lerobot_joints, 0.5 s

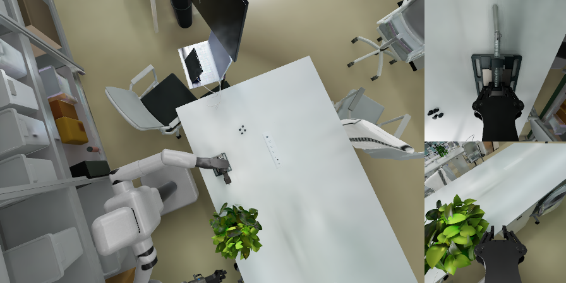R joints -51 43 74 -132 116 46 -48, 316 -550 257, 76 -35 -54, -54 -81 -24, 24. L joints -92 -1 125 -36 -44 29 -68, 556 50 40, 0 -3 -100, -100 1 0, 28. Camera 518 122 1332, 4 9 -100, 92 -38 0
{"right_j1.pos": -50.8, "right_j2.pos": 43.2, "right_j3.pos": 74.2, "right_j4.pos": -131.8, "right_j5.pos": 115.7, "right_j6.pos": 46.1, "right_j7.pos": -48.3, "right_grip.pos": 33, "left_j1.pos": -91.7, "left_j2.pos": -0.7, "left_j3.pos": 125.2, "left_j4.pos": -35.8, "left_j5.pos": -44.4, "left_j6.pos": 28.9, "left_j7.pos": -68.0, "left_grip.pos": 38}

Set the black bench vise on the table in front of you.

{"right_j1.pos": -50.8, "right_j2.pos": 43.2, "right_j3.pos": 74.2, "right_j4.pos": -131.8, "right_j5.pos": 115.7, "right_j6.pos": 46.1, "right_j7.pos": -48.3, "right_grip.pos": 33, "left_j1.pos": -91.7, "left_j2.pos": -0.9, "left_j3.pos": 125.2, "left_j4.pos": -35.6, "left_j5.pos": -44.4, "left_j6.pos": 29.0, "left_j7.pos": -68.1, "left_grip.pos": 55}
